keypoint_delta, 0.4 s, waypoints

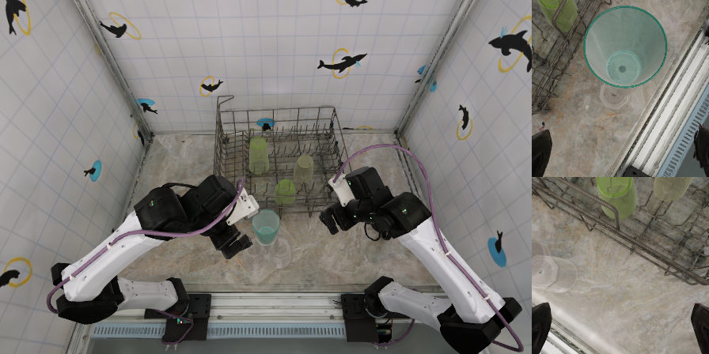R 183 704 377, -31 83 47, 83 0 56, 95. L -80 651 298, 43 87 26, 51 0 -86, 95. Camera 971, -1 82 57, 100 2 0

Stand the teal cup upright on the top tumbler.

done
